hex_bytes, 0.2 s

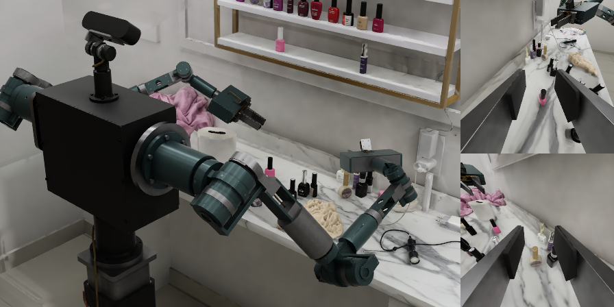R 371 888 1869, -16 27 95, 99 1 17, 33. L 90 877 2077, 83 43 -36, -39 -1 -92, 34. Base. Head 0 37. Camera 1061, 0 43 90, 100 0 0

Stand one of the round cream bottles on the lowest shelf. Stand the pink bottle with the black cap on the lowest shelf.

7778028178667FA7E89417A381B82E7A5802832914800800800800800
